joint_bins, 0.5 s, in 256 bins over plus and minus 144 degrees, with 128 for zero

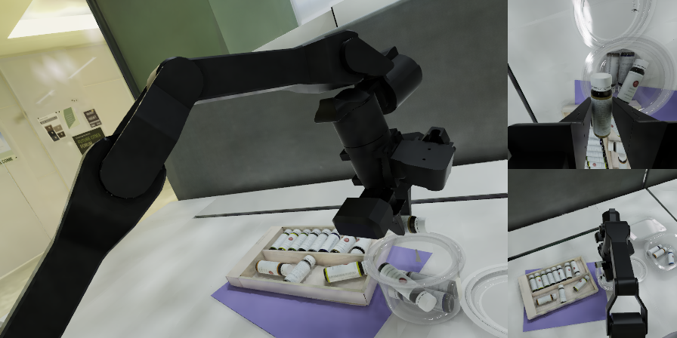R joints -25 143 132 -68 -2 79, 484 -214 108, 19 -4 -98, -96 22 -19, 21. Camera 74 -336 359, 75 61 -25, 51 -78 -37

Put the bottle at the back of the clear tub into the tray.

133 130 128 134 128 83 49
